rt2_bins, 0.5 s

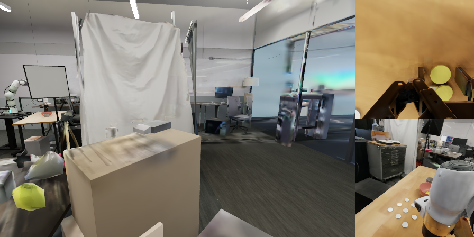R 467 230 11, 0 -1 -100, -50 87 -1, 44. Camera 2899 -3476 615, 7 98 -20, 100 -7 0

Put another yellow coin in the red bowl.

0 129 125 148 128 127 124 255
